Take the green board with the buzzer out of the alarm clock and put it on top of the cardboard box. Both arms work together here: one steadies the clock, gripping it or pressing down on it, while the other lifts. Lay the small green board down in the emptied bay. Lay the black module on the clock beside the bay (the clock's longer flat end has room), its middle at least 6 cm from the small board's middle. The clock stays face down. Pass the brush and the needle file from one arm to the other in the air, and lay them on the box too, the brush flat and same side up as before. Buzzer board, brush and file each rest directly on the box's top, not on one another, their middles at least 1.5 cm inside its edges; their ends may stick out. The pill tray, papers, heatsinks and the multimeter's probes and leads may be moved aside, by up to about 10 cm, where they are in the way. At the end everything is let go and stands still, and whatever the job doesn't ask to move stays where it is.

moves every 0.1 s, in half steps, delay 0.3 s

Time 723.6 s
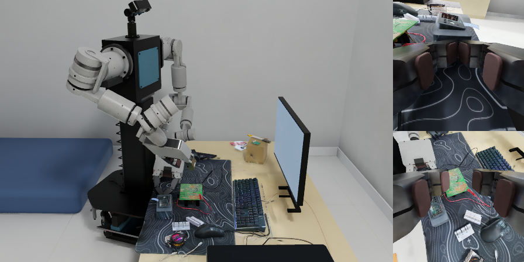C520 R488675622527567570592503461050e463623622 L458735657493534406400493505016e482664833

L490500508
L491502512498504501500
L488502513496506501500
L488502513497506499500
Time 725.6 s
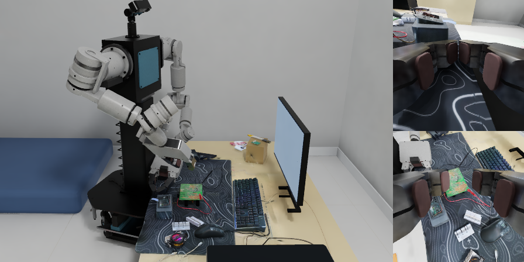C520 R488675622527567570592503461050e463623622 L448736666481526405402492517016e479664839

L506490494500502500500
L513492489502504499500
L522494484504508499500
L525498481503510497500
L524498479503508497500
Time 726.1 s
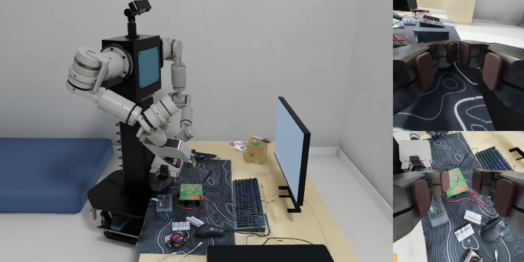C520 R488675622527567570592503461050e463623622 L449734665481527406402492518016e481663838

L521500482506506498500
L511504490
L502504495
L497506499
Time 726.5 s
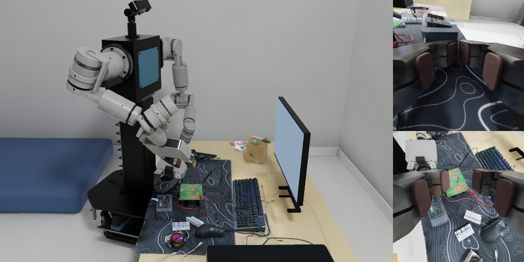C520 R488675622527567570592503461050e463623622 L454735662476529408403491523016e486662835

L498506501e453514506
L500506500e443516505
L500506500
hold
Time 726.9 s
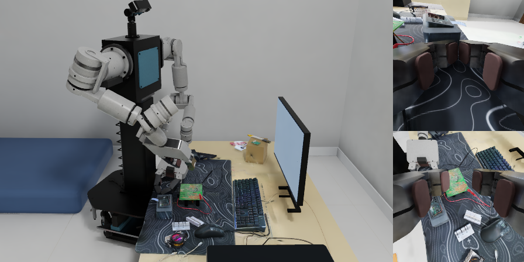C520 R488675622527567570592503461050e463623622 L455735661475531408403493524016e484663834

Le490502501
Le490502501
hold
hold
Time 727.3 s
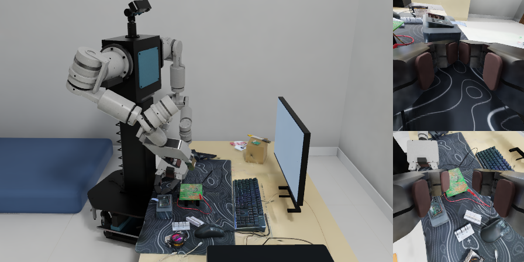C520 R488675622527567570592503461050e463623622 L455735660475530408403493524016e477665834

hold
L495502504
L491502505500498500500
L490502508500496500500e446508510
L486502509e432510511
L484502508499496503500
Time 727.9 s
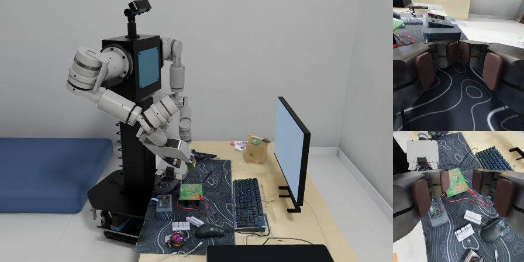C520 R488675622527567570592503461050e463623622 L455735660475530408403493524016e475665835

L484502510499494503500
L484502510
L482502510501496502500e441502506
L484502510e432502505
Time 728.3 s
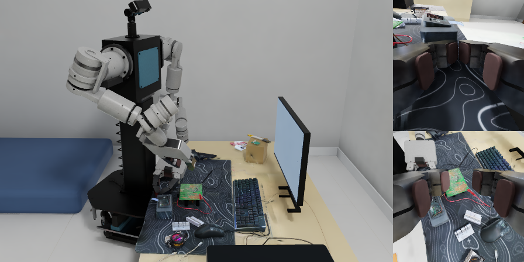C520 R488675622527567570592503461050e463623622 L453735662478529407402494521016e465667837

L484502510499496503500
L488502508
L490504508501496502500
L495502504e473500501
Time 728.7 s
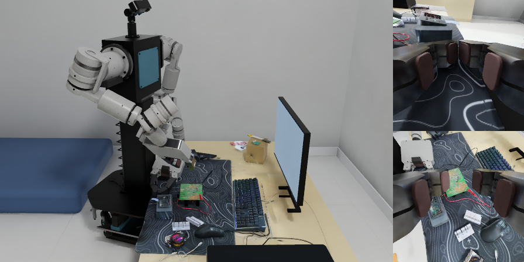C520 R488675622527567570592503461050e463623622 L450735663480529406402494518016e456667838

L495502504e480500497
hold
hold
hold
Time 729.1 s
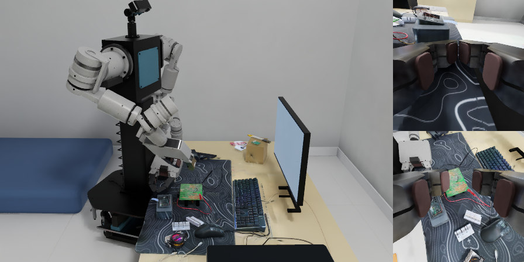C520 R488675622527567570592503461050e463623622 L449735664482529406402493517016e451667839

L498498501
L498494501
L499492503497502499508
L499490503495502498508
L505490502490500497512e475500490
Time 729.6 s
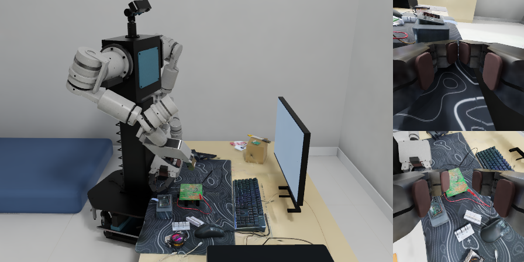C520 R488675622527567570592503461050e463623622 L449735665482529406402493516016e450667839

L510490503485500495510e462500482
L518494502483496495511
L520498502482494496507
L518500502482494498500
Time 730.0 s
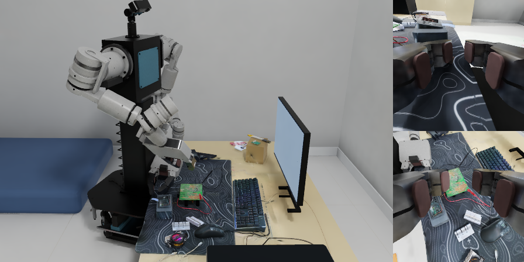C520 R488675622527567570592503461050e463623622 L449734666481524405402497519033e448667838

L518502502483496500500
L511502500490498501500
L509502497
hold
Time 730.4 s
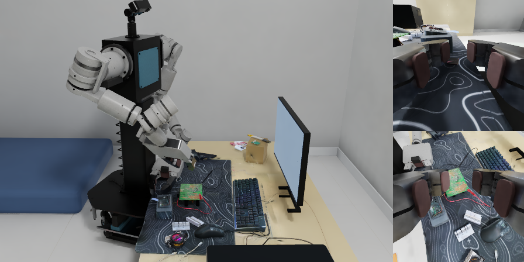C520 R488675622527567570592503461050e463623622 L451733667484512402401503516042e441667831

hold
hold
hold
hold
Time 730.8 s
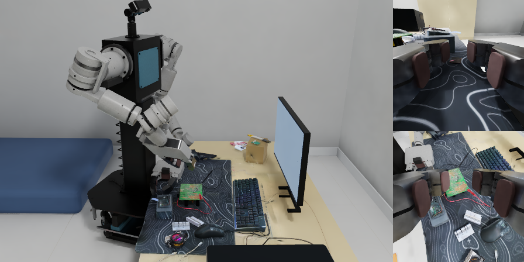C520 R488675622527567570592503461050e463623622 L452734667485509402401503516043e441667827

hold
hold
hold
hold
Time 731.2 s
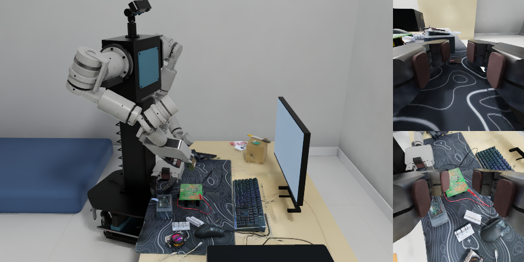C520 R488675622527567570592503461050e463623622 L452734667485509402401503515042e441667827

hold
hold
hold
hold
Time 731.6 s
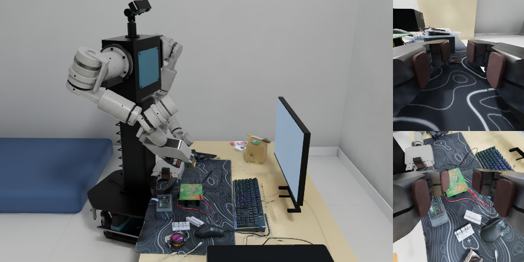C520 R488675622527567570592503461050e463623622 L452734667485509402401503515042e441667827

hold
hold
hold
hold
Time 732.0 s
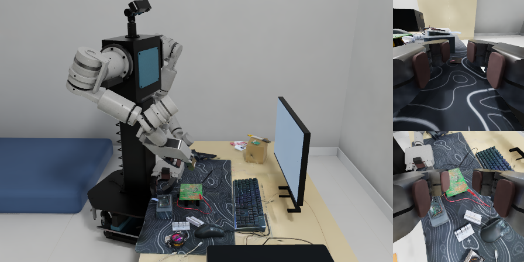C520 R488675622527567570592503461050e463623622 L452734667485509402401503515042e441667827

hold
hold
hold
hold
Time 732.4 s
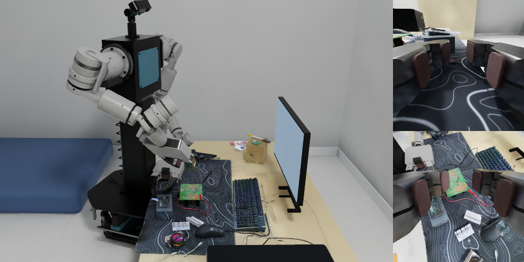C520 R488675622527567570592503461050e463623622 L452734667485509402401503515042e441667827

hold
hold
hold
hold
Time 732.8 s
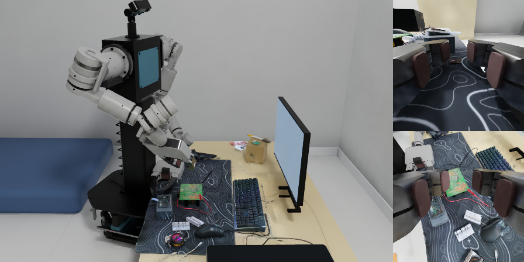C520 R488675622527567570592503461050e463623622 L452734667485509402401503515042e441667827

hold
hold
hold
hold
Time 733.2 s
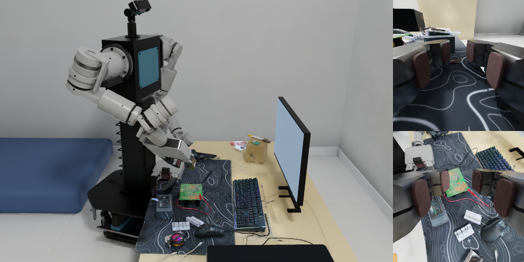C520 R488675622527567570592503461050e463623622 L452734667485509402401503515042e441667827

hold
hold
hold
hold
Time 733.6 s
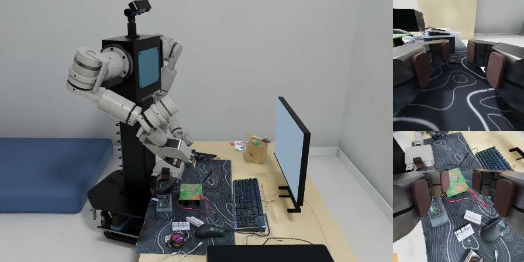C520 R488675622527567570592503461050e463623622 L452734667485509402401503515043e441667827

hold
hold
hold
hold
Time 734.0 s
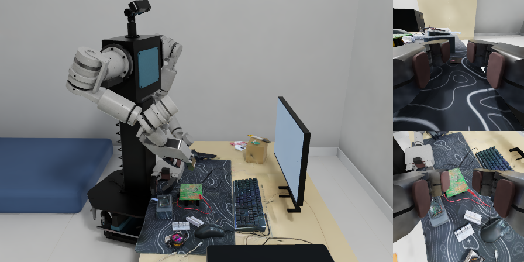C520 R488675622527567570592503461050e463623622 L452734667485509402401503515042e441667827

hold
hold
hold
hold
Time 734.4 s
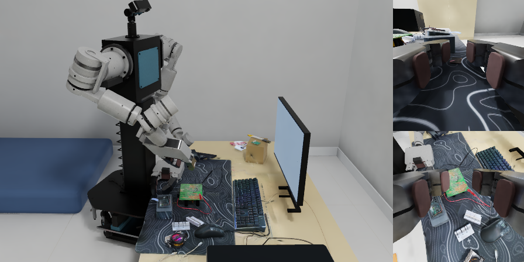C520 R488675622527567570592503461050e463623622 L452734667485509402401503515042e441667827

hold
hold
hold
hold
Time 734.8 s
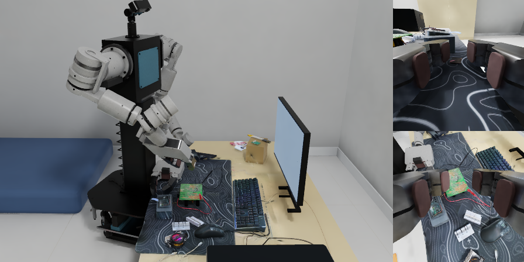C520 R488675622527567570592503461050e463623622 L452734667485509402401503515042e441667827

hold
hold
hold
hold
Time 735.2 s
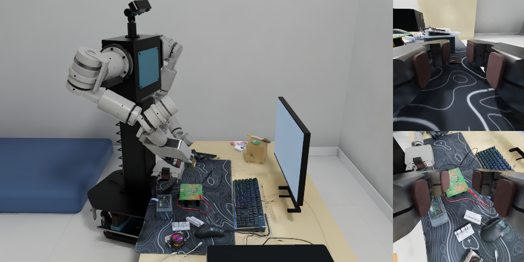C520 R488675622527567570592503461050e463623622 L452734667485509402401503515042e441667827

hold
hold
hold
hold
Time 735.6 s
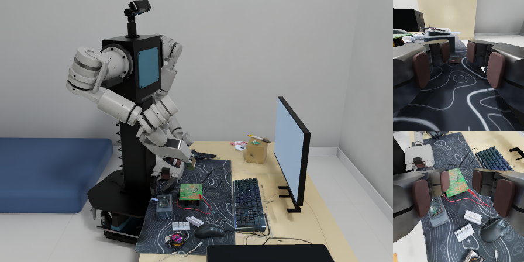C520 R488675622527567570592503461050e463623622 L452734667485509402401503515043e441667827

hold
hold
hold
hold
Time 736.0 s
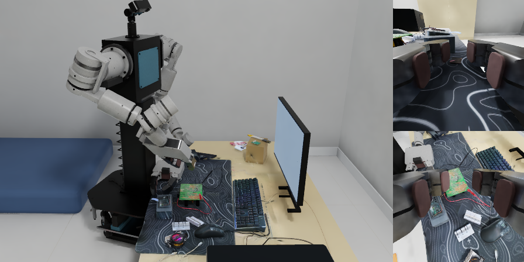C520 R488675622527567570592503461050e463623622 L452734667485509402401503515042e441667827

hold
hold
hold
hold
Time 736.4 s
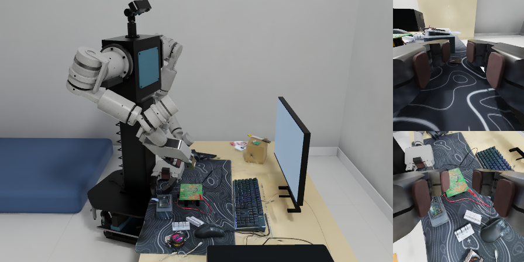C520 R488675622527567570592503461050e463623622 L452734667485509402401503515042e441667827

hold
hold
hold
hold
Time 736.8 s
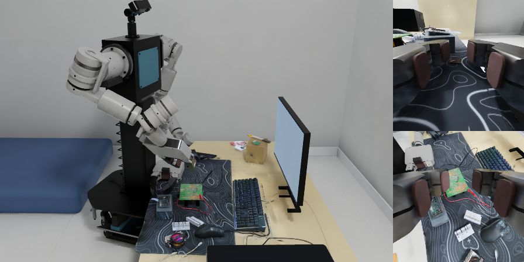C520 R488675622527567570592503461050e463623622 L452734667485509402401503515042e441667827

hold
hold
hold
hold
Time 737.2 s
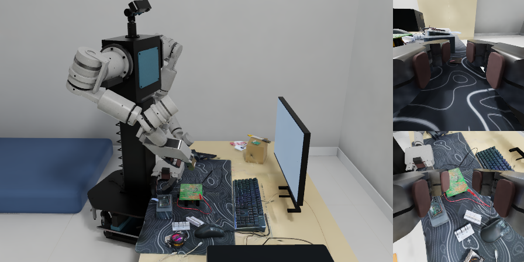C520 R488675622527567570592503461050e463623622 L452734667485509402401503515042e441667827

hold
hold
hold
hold
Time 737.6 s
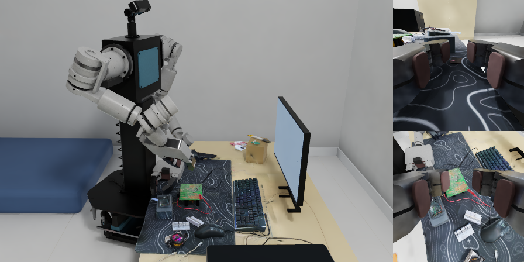C520 R488675622527567570592503461050e463623622 L452734667485509402401503515042e441667827

hold
hold
hold
hold
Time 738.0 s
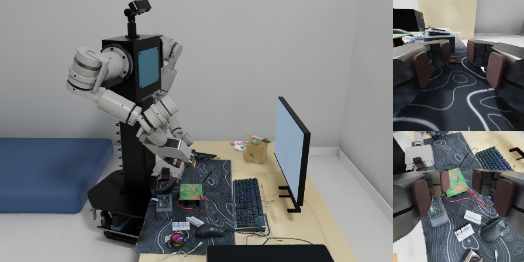C520 R488675622527567570592503461050e463623622 L452734667485509402401503515042e441667827

hold
hold
hold
hold
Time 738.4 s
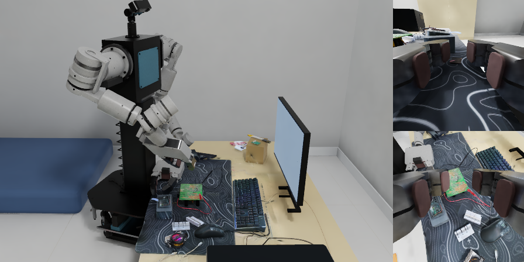C520 R488675622527567570592503461050e463623622 L452734667485509402401503515042e441667827

hold
hold
hold
hold
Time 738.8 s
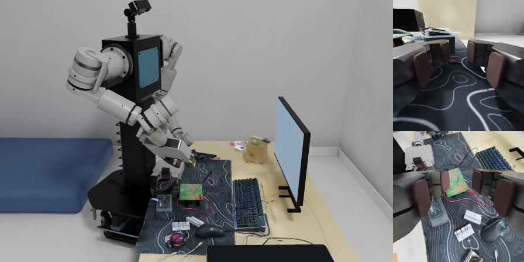C520 R488675622527567570592503461050e463623622 L452734667485509402401503515042e441667827

hold
hold
L501500496504498499500
L501502491506496498500
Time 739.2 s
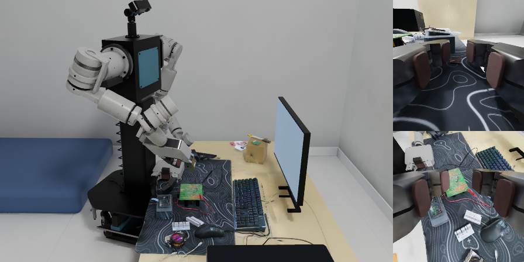C520 R488675622527567570592503461050e463623622 L452734667485509402401503515042e441667827

L498504488506498500500
L500508487508498499500
L502506493506500498500
L497506499
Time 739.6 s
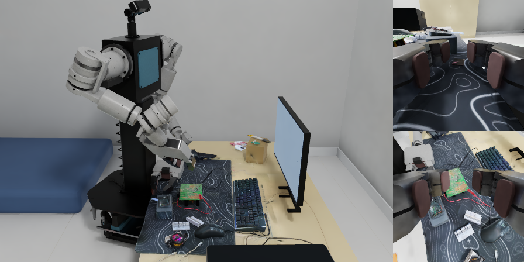C520 R488675622527567570592503461050e463623622 L453734665487512402401503514042e440667828

L498508501
L500508500
L498504501
L496502501500502500500
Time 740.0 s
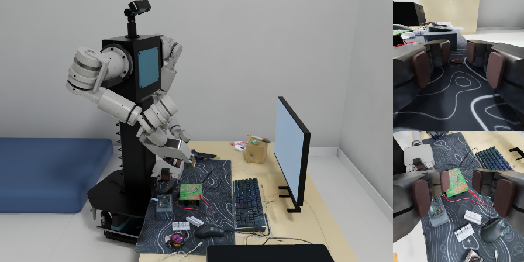C520 R488675622527567570592503461050e463623622 L453736664487515402401503514042e440667829

L494500502498502501500
L494500502496502501500
L494502502494502502500
L496502501494502502500
